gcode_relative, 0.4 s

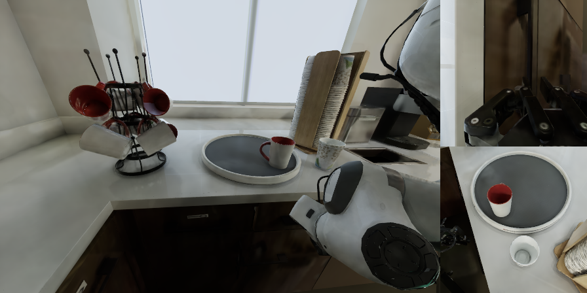R 368 56 -86, 41 -58 -71, -65 36 -67, 19. Camera 268 490 336, 74 -52 -42, -56 -83 3

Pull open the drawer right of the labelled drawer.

G91 G1 X5.2 Y-7.0 Z-9.2 A0.0 B0.0 C0.0 S19.6
